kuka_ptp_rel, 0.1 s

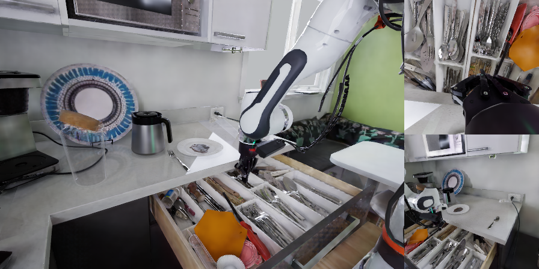R joints 0 10 3 -144 -2 155 -9, 464 29 -33, 0 0 -100, -23 97 0, 0. Camera -35 529 382, 82 -48 -32, -49 -87 4

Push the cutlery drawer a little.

PTP_REL {A1 0.01, A2 2.15, A3 -0.06, A4 0.31, A5 -0.28, A6 1.87, A7 -0.36}
